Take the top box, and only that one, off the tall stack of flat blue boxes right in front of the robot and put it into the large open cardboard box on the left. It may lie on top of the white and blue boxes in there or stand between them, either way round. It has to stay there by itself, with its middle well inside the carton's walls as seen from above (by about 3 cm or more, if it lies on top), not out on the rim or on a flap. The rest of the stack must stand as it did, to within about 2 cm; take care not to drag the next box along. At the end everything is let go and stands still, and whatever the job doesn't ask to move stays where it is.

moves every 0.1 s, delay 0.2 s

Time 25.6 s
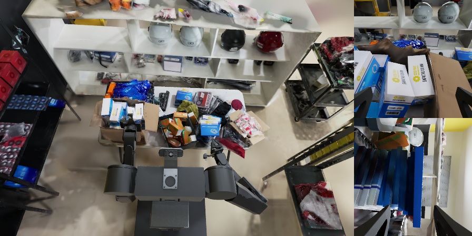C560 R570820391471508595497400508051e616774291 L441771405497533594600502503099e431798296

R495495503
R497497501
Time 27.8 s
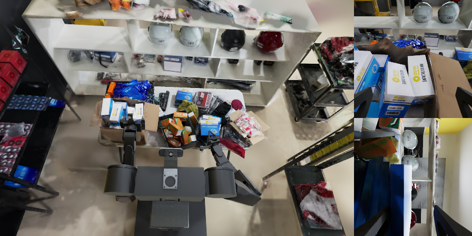C560 R564816404469504595498400504051e611777300 L441771405497533594600502503099e431798296

R502506503498502500460
R504506501498502500460
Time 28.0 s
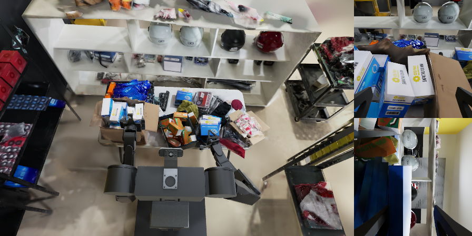C560 R563816405469504595499400504051e611777301 L441771405497533594600502503099e431798296

R504504500499501500463
R503502500500501500484
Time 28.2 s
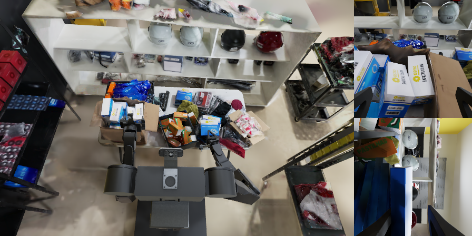C560 R563817405469505595498400505017e611778301 L441771405497533594600502503099e431798296

R503502500500501500491
R503501500500501500492
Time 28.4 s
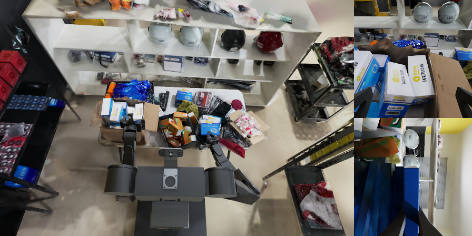C560 R563817405470506595498400505009e610778301 L441771405497533594600502503099e431798296

R503501500500501500492
R502501500500501500492
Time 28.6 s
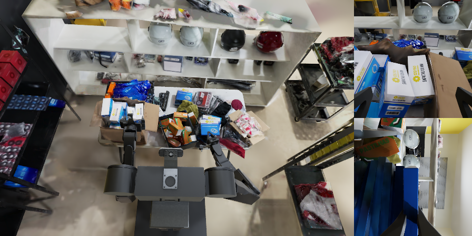C560 R564818405470506595498400505009e610778301 L441771405497533594600502503099e431798296

hold
hold
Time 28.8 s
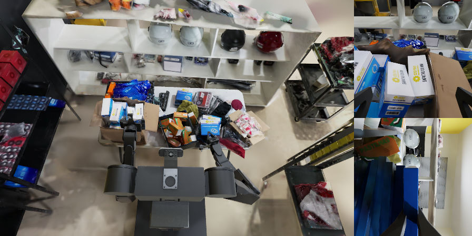C560 R564818405470506595498400505009e610778301 L441771405497533594600502503099e431798296

hold
hold
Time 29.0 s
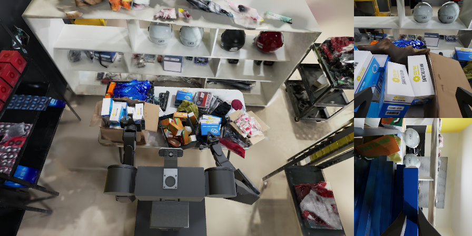C560 R564818405470506595498400505009e610778301 L441771405497533594600502503099e431798296

R499487500
R499475499
R496459498501495500493
R500452498501492499493
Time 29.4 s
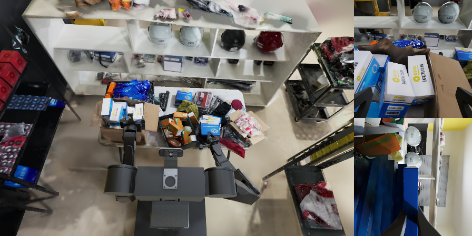C560 R562816406472507596499400507009e612777301 L441771405497533594600502503099e431798296

R502446498501489497493
R497441499501486497493
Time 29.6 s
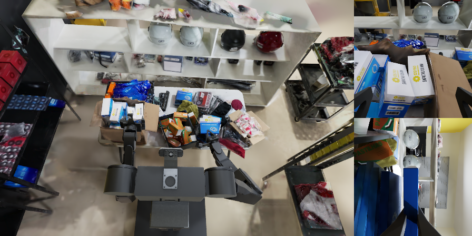C560 R562809405468508594499400508009e615773301 L441771405497533594600502503099e431798296

R496433502502486498493
R496431504503486498493
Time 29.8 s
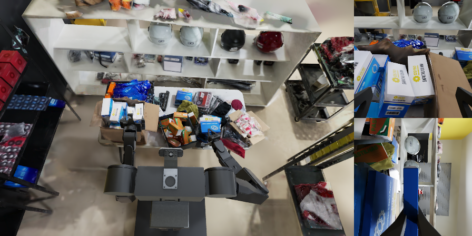C560 R561801404459511591497401511009e621767302 L441771405497533594600502503099e431798296

R497453501503491498493
R501475501503497498492
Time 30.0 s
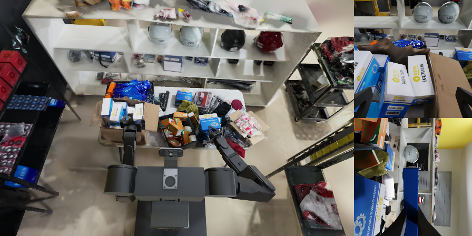C560 R560790405451512586496401511009e626760303 L441771405497533594600502503099e431798296

R501493500
R502496500
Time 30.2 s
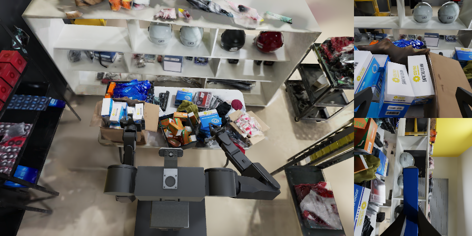C560 R560785405449510585495401509009e628757304 L441771405497533594600502503099e431798296

R502496500
R502496500
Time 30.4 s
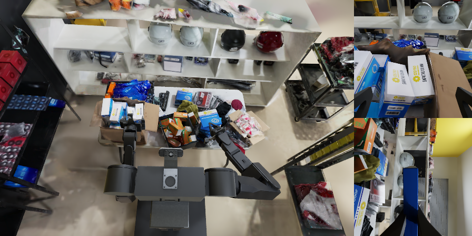C560 R560785405449510585495401509009e628757304 L441771405497533594600502503099e431798296

R502496500
R502496500
R501497501
R500498501
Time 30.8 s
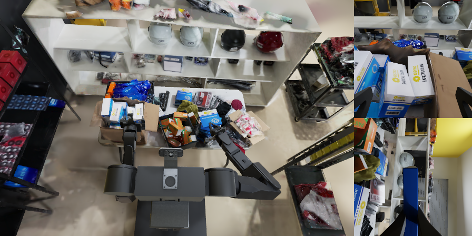C560 R560784405449511585494401509009e628756304 L441771405497533594600502503099e431798296

hold
hold
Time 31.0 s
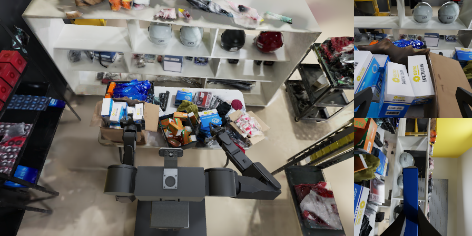C560 R560784405449510585494401509009e628756304 L441771405497533594600502503099e431798296

hold
hold
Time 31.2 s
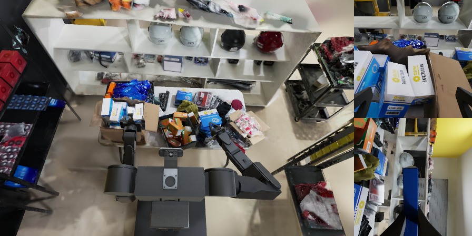C560 R560784405449510585494401509009e628756304 L441771405497533594600502503099e431798296

R486495501500499500492 L488494494500498500500
R472490502500497500492 L475488488500496500500
R459485502501495501492 L465480483502495500500
R466489500501496502492 L473485487502496501500
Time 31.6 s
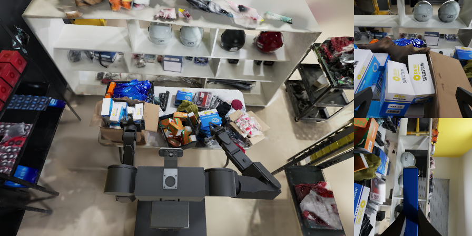C560 R558783406449513585492401510009e628756306 L438770404496534594600501504099e429798295

R464490499501496502492 L474488488501496501500
R463493500500496500492 L470489487500496500500
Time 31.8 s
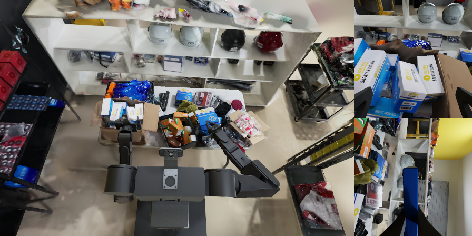C560 R552779406446511584493401509009e627757308 L432767401492533594600501508099e427797293

R455487502501495502492 L460486484501494501500
R465488500501496503492 L471489488501495502500
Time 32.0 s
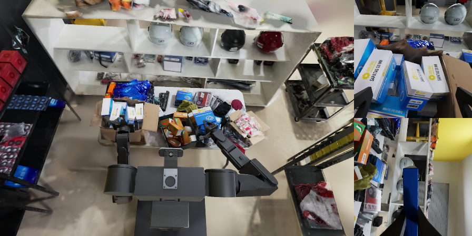C560 R547780406446514583490401510009e625759311 L428765399491534594600500509099e424796292

R466489500501496502492 L474493491500496501500
R465492501500496500492 L469495491500496500500
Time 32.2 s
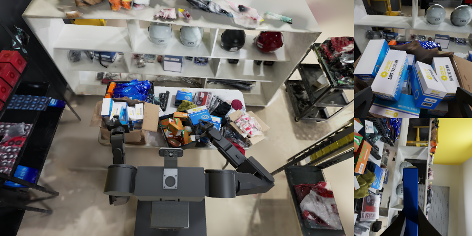C560 R540777407443512581492401509009e623761314 L421763397487533593599501513099e421795290

R455486502501495502492 L457495490501494501500
R464488499501496502492 L469498492500495501500
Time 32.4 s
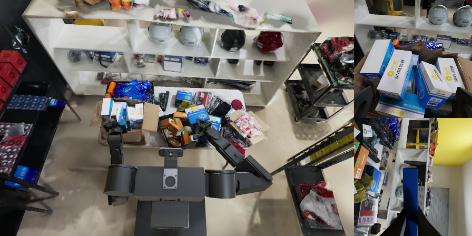C560 R536776408442514581490401510009e621762317 L416762396486533593599500515099e419794289

R466489499500496502492 L470502494499496500500
R464491500500496500492 L466503494499496500500
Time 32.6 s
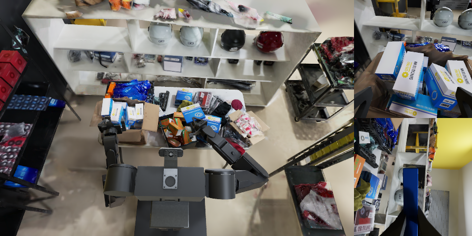C560 R529773407440513579491401510009e618764321 L410761394482532593598501518099e416793287

R455485502501495502492 L454503492498493501500
R463486499501495503492 L468503495498495500500
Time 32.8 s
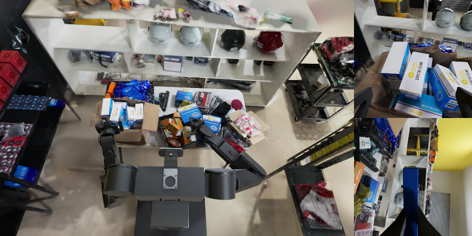C560 R525773408439516578489401511009e615765324 L405761393481532593598500520099e413792285

R466489499500496502492 L469502495499496500500
R464492500499496500492 L466502494500496500500
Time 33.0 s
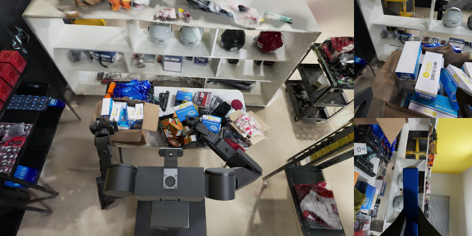C560 R517769408436513576490401509009e612766328 L398761392477533592597500524099e411791284

R455485501500495502492 L455503491499493501500
R464487500500496503492e474512517 L469504494498496500500
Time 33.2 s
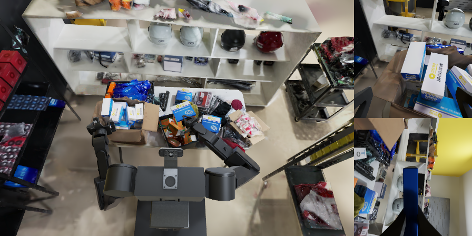C560 R513769409436516575487401510009e609767332 L393761391476532592597500526099e409789283

R467492499500496502492e475511515 L469503495498496500500
R464494500499496501492 L464502494499496500500
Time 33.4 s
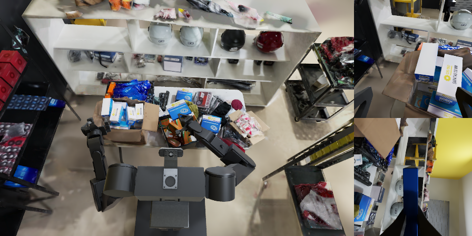C560 R506766409433515573489401510009e605769335 L387761390473532591596500529099e407788281

R456490501500496501492 L455501492499494500500
R466491502500497502492 L467503493499495500500
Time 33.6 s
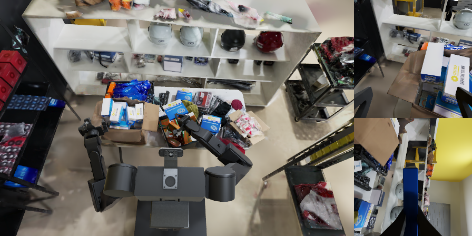C560 R502766409432516572488401511009e601770339 L381761389472532591595499530099e405787280

R467498500499496501492 L484503497
R464502500499496499492 L496504498
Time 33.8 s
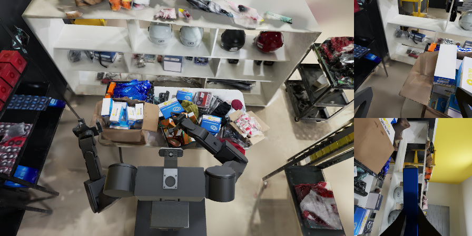C560 R494762409430514570489401509009e596771342 L374760388468532589594500534099e403786279

R455497501499496500492 L497503498
R464495499500496501492 L497503499
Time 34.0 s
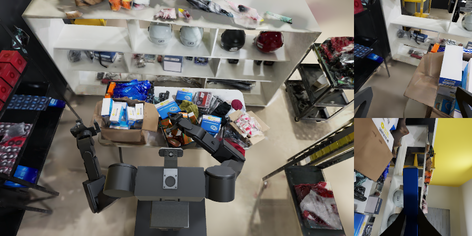C560 R490763409429516569487401510009e592771345 L374761388468532589594500534099e403785279

R466499499499497501492 L497502499
R465504500499497499492 L497502499
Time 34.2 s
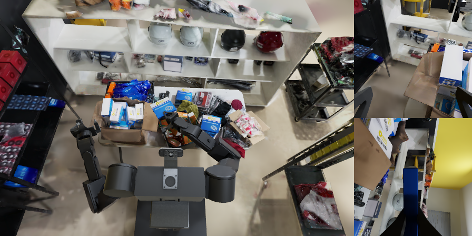C560 R482761408426515566488401509009e588771348 L374761388468532589594500534099e403785279

R455502499499496500492 L498502499
R464498497500496501492 L498501499
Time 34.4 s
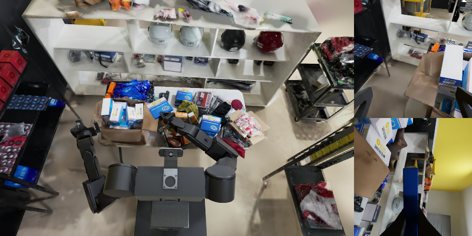C560 R479762409427517566487401510009e583772351 L374761388468532589594500534099e403785279

R466501497499496500492
R464504499499497499492
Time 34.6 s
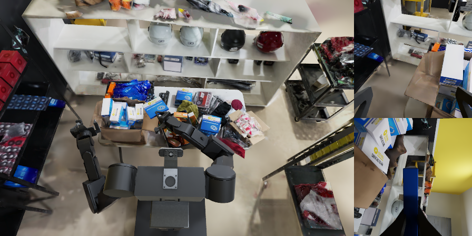C560 R471761408424516563487401510009e578772353 L373761388468533589594499534099e403785279

R454502498499496500492
R463499495499496501492
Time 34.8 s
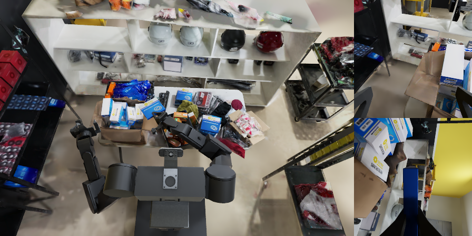C560 R467763409424518562486402510009e574772355 L373762387468533589594499534099e403785279

R465501496499497500492
R464503499500497499492
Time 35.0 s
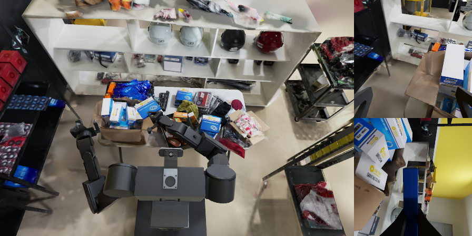C560 R459762407421517559486402510009e569771356 L373762388468533589594499534099e403785279

R454501498500496500492
R464500495499496500492
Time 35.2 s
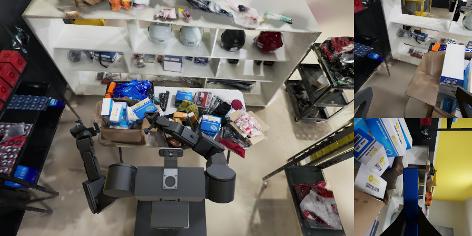C560 R455763408421518559485402510009e564771358 L373761387468533589594499534099e403785279

R465502495499496500492
R463504497499496499492
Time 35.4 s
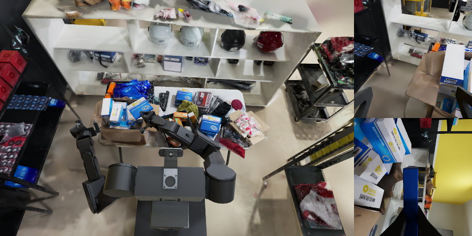C560 R447762406419518556485402510009e559770359 L373761387468533589594499534099e403785279

R454504497499495499492
R463500495500496500492e473488510
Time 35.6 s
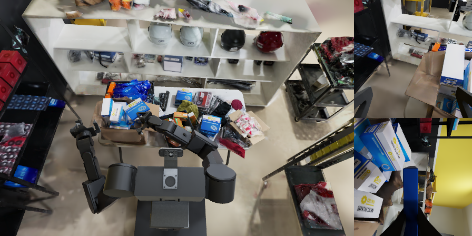C560 R443763407418519555484402511009e554769361 L373761387468533589594499534099e403785279

R466505496500497500492e475488508
R469511498499497499492
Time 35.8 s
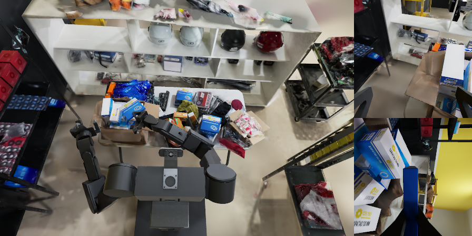C560 R436763406416518552485402510009e550767363 L373761387468533589594500534099e403785279

R467515498498498498492
R473508495
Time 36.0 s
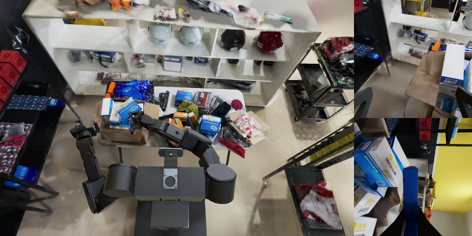C560 R432765407416519551484402510009e546766364 L373761387468533589594500534099e403785279

R479507496
R484510497501498501492e489494503
